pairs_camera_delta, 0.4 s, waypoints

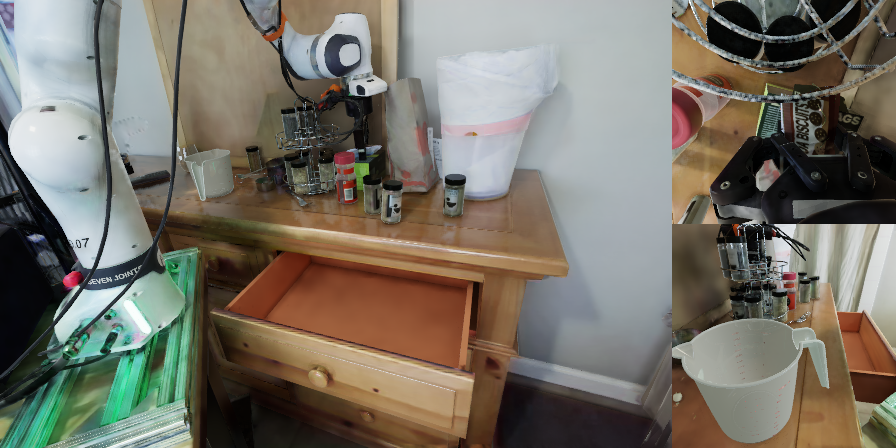R 82 -207 954, 15 84 53, 18 -55 82, 60. Camera 348, -9 -89 -45

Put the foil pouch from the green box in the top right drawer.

position x=-13 y=-23 z=-29 rotation rx=-0.3 ry=+0.4 rz=+0.2 grip=+1
